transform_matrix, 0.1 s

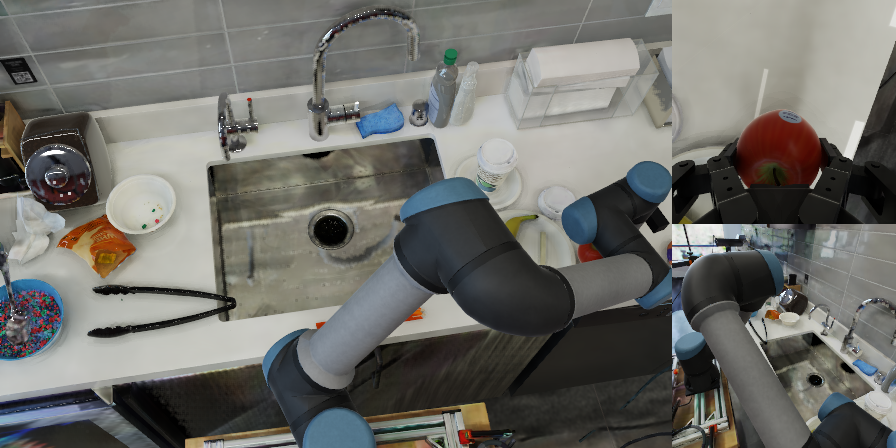R 365 -592 227, 0 1 -100, -97 -26 0, 63. Camera -210 31 1531, 48 -6 -88, -12 -99 0
matrix: 0.260 -0.966 -0.004 0.365 -0.965 -0.260 0.008 -0.592 -0.009 0.002 -1.000 0.227; gripper: 0.063

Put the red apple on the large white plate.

matrix: 0.211 -0.977 0.000 0.370 -0.977 -0.211 -0.003 -0.575 0.003 0.001 -1.000 0.266; gripper: 0.023
